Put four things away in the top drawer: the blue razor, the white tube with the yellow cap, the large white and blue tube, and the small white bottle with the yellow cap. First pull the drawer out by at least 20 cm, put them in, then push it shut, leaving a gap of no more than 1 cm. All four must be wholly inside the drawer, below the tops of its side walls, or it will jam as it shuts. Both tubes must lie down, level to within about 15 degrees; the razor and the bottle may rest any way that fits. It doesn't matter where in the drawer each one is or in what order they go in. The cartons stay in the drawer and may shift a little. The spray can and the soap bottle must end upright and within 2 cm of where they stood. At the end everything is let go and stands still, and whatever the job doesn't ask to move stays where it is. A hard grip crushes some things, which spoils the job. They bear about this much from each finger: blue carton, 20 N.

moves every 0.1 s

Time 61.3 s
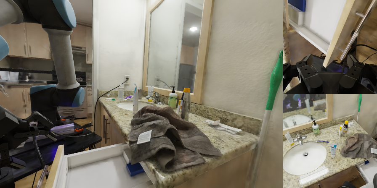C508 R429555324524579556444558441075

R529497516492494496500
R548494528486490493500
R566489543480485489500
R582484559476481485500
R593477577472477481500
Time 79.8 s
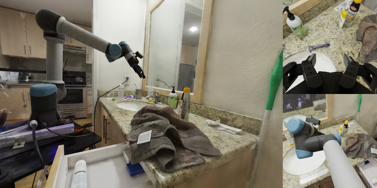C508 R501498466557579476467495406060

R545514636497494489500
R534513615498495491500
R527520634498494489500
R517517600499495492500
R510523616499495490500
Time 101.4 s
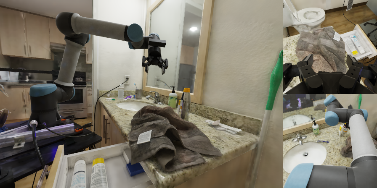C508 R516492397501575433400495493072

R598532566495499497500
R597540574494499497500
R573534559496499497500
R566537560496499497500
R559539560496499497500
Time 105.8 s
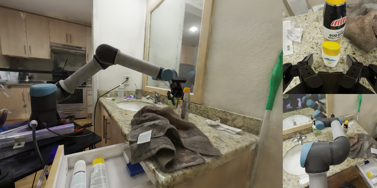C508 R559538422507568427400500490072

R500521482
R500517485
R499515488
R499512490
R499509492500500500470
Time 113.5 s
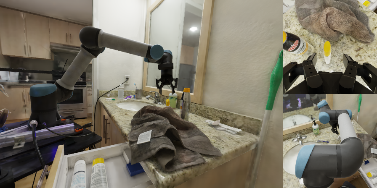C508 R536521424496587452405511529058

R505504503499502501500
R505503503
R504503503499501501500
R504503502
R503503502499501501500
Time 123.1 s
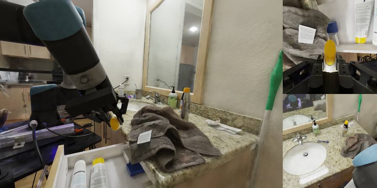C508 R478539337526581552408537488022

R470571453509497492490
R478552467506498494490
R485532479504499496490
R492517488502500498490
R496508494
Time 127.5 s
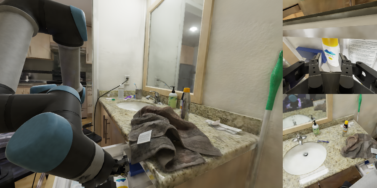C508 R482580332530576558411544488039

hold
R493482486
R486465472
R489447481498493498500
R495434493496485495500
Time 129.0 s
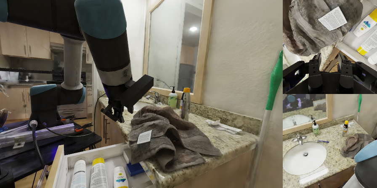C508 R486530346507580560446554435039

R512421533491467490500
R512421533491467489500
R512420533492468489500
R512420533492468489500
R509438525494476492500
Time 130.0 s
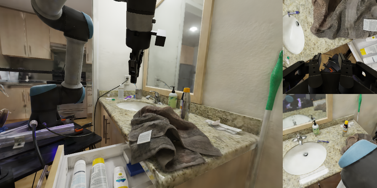C508 R491500359493585552488551415039

R500495500
R500497500
hold
hold
hold
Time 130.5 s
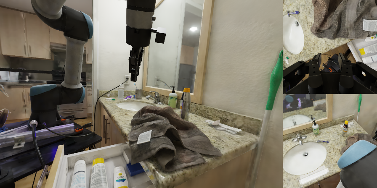C508 R491498359493586551488550414039

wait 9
R505504504500497499500
R517513517497488496500
R536527537494475493500
R557542564489459488500
R575557595486444484500
R563548582488453487500
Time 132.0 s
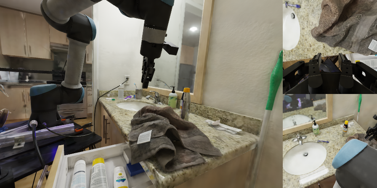C508 R502507373488590541518543411039

R570556607487444484500
R551542582490458488500
R557550610489448485500
R542539586491461489500
R546547616489450486500
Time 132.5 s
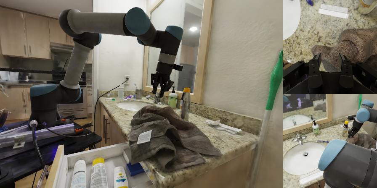C508 R518520399485596525561528426039

R534537591492462490500
R535544620490452487500
R525533593493464490500
R523538615492457488500
R518539625491454487500
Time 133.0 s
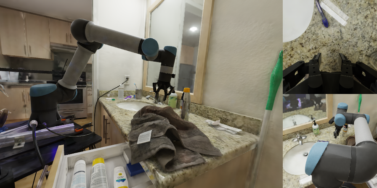C508 R529532433491599510592512462039

R512532602493463489500
R507530599493465490500
R503523578495473492500
R501517555496481495500
R500511535498488497500
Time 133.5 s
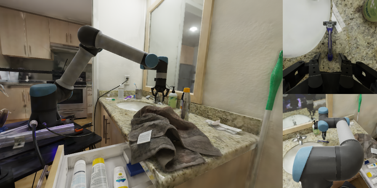C508 R531540460499600502600501494039

R500507519498494498500
R500505509499497499500
R500504504
R500503502
R500502501
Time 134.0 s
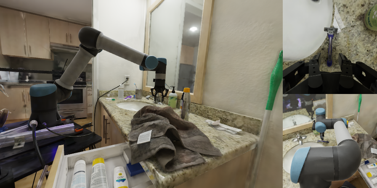C508 R531541463501600501600500498039

hold
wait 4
R500505500
R500512500
R500517500
R500521500
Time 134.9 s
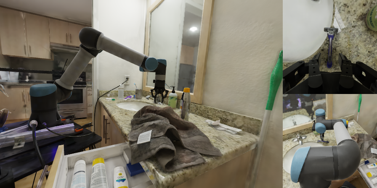C508 R531543464500600500600500499039

R500522500
R500523500
R501523500
R501524501
R501524501
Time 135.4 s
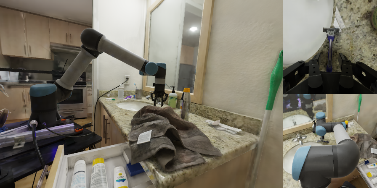C508 R531550464500600500600500499039

R500523501
R500519501
R500516500
R500511500500500500462
R500507500500500500462
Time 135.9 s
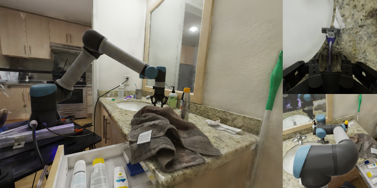C508 R531556464500600500600500498039

R500504500500500500462
hold
R500501500500500500475
R500500500500500500490
R499500500500500501491
R499501500500500501491
R499501500500500501491
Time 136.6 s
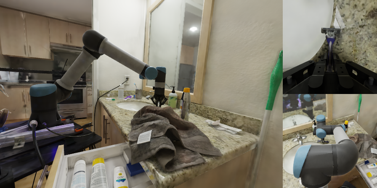C508 R531556464500600500600500499010

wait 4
R500483500
R500465500
R486454488500508501491
R474446476500517500491
R461444464500524500491
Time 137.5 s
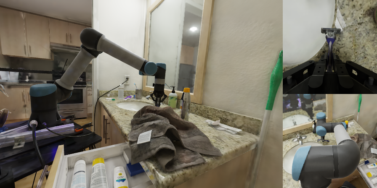C508 R528548462499600500600501493010

R453445456500530500491
R448446452500532501491
R446447450500534501491
R458459462500526501491
R457459461500526501491
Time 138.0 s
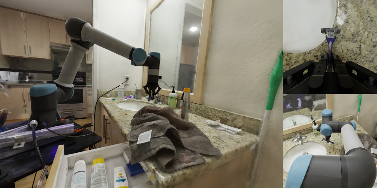C508 R514534448498600500593502463010

R456458460500527501491
R452454456500530501491
R448451453500532501491
R445450451499534501491
R444449451499534501491
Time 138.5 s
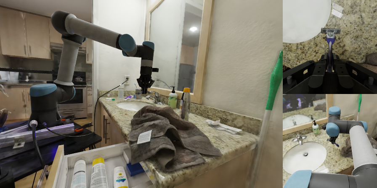C508 R502523436496600501579503439010

R443449450499535501491
R456460462500526501491
R456460461500526501491
R455459461500527501491
R451456457500530501491
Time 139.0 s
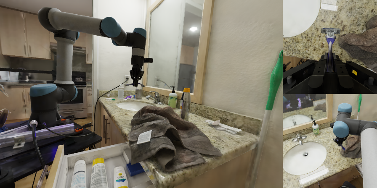C508 R488510423495600501557504418010

R447453454500532501491
R445451452499534501491
R444450451499534501491
R443450451499535501491
R456461462500526501491
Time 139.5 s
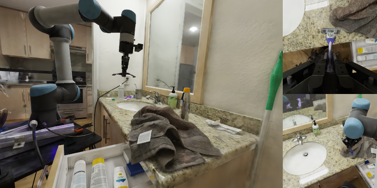C508 R471496407494600503523504403010

R469472474500518500491
R482482485500510500491
R491489493500505499491
R495492497
R498494499
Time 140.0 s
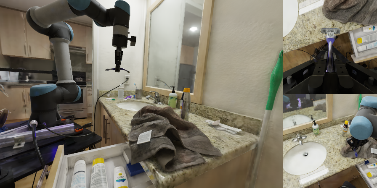C508 R465491402493600504512504401010

R499495499
R500496500
R500498500
hold
hold
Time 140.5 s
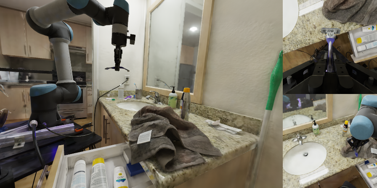C508 R465490402495600504511504401010

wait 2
R504506494500503501491
R513521476500510501491
R524544449499521501491
R532572417499534502491
R527565426499531502491
R524586404500540502491
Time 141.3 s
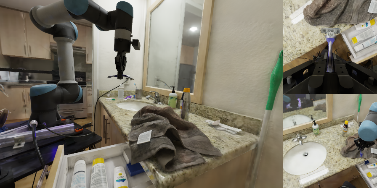C508 R472502387495600504489503401010

R514567427500530502491
R508589406500539503491
R503570428500530502491
R494592407500540503491
R492573429500531502491
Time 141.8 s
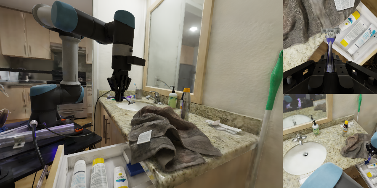C508 R475525362495600505454503411010

R481592413500539503491
R469604407500544503491
R472586425500536503491
R463589427500538503491
R461581438501535503491
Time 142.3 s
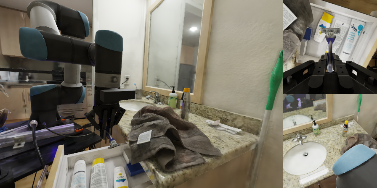C508 R470548339495600507425501433010

R465568450501529502491
R473549466501521502491
R482532481501513501491
R489519491501507501491
R494511497501503501491
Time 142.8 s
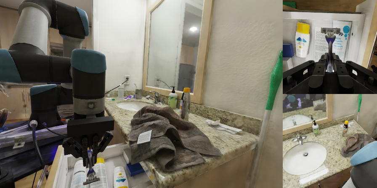C508 R462564326496600508412500453010

R496507500
R498505501
R498504501
R499503501
hold
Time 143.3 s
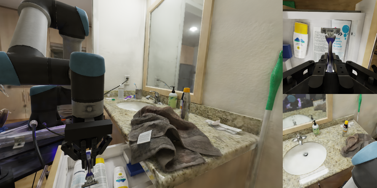C508 R461565326495599509411500454010

hold
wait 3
R500505500
R500511500
R500517500
R500521500
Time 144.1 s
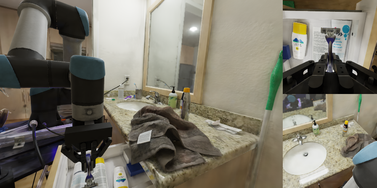C508 R461567326495599509411500454010

R500518500
R500519500
R500520500
R500521500
R500523500
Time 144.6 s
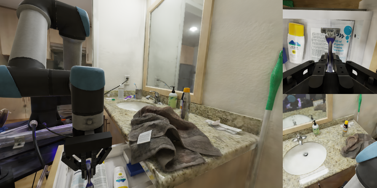C508 R461573326495599509411500454010

R500519500
R500516500
R500513500
R500509500500500499516
R499506500500500499516
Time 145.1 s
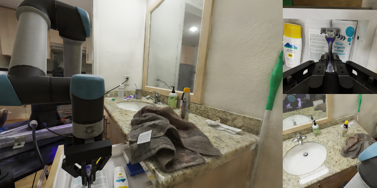C508 R461578326495599509411500454010

R499503500500500500516
R500502500500500500516
R500501500500500500509
hold
hold
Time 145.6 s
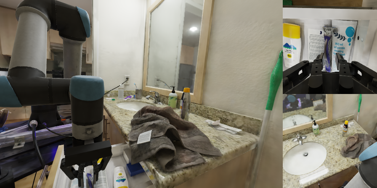C508 R461579326495599509411500454026

hold
hold
hold
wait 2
R501477498
R502454496
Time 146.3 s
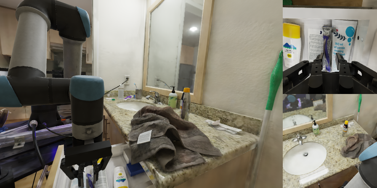C508 R461578326495599509411500454026

R487442488507499497500
R471436481514498494500
R471449482514498494500
R477464486511498495500
R486477491506499497500
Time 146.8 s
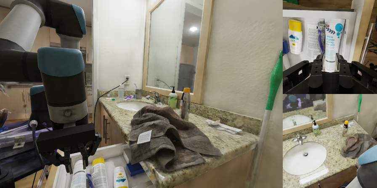C508 R455563322498598520412508453026

R494486494503499498500
R498491496
R500494497
R500495498
R501497498
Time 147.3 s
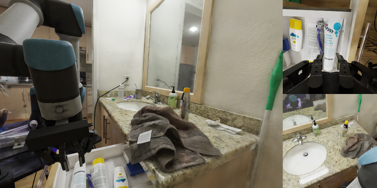C508 R454561321499598522413510453026

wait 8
R499501502
R499501502
R499501501
hold
hold
hold
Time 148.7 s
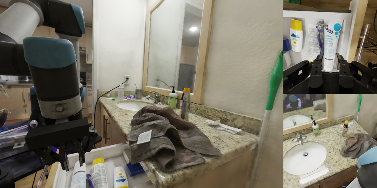C508 R454560321500598522413510453026

R494501500502500500474
R488502499504500499474
R482503499506499498474
R483502498506499498490
R481502498507499498487
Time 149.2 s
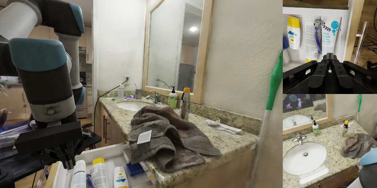C508 R451561321500597525413513452001

R480502497508499497500
R478502497508499497500
R481502497507499497500
R480502497507499497499
R480502497508499497499
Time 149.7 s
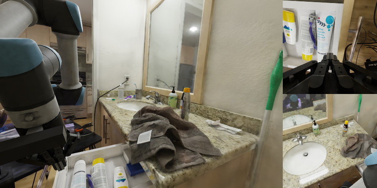C508 R445562320502595533414518452001

R478502497508499497499
R481502497507499498499
R480502496507499498499
R480502496507499498499
R478502495508499497499
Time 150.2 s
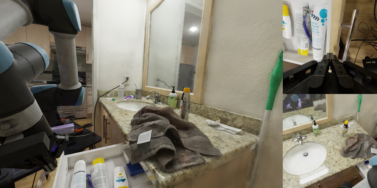C508 R438563320503592540415524452001

R481501495507500497499
R481501495507500497499
R480502495508499497499
R479502495508499497499
R482502495507499498499
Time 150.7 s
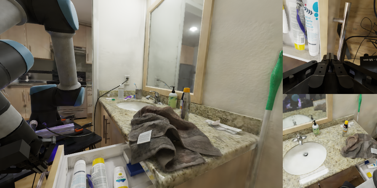C508 R432563319505588547417530454001

R482505496507499497499
R482507496507499497499
R481510496508499497499
R484509496507499497499
R486512497507500498499
